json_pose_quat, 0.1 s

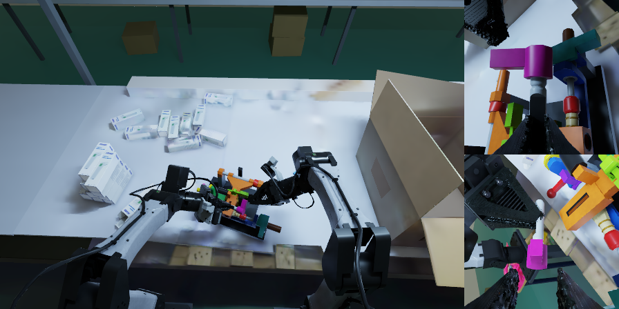R 291 -60 220, -11 84 -52, 37 -46 -81, 30. L 289 29 181, 13 -89 -44, -74 20 -64, 11. Camera -53 -8 872, 62 3 -78, 4 -100 -1
{"right": {"position": [0.291, -0.060, 0.220], "rotation": [0.486, -0.852, -0.190, -0.044], "gripper": 0.030}, "left": {"position": [0.289, 0.029, 0.181], "rotation": [0.165, 0.382, -0.758, 0.503], "gripper": 0.011}}

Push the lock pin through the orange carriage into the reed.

{"right": {"position": [0.291, -0.045, 0.214], "rotation": [0.482, -0.854, -0.189, -0.058], "gripper": 0.029}, "left": {"gripper": 0.000}}
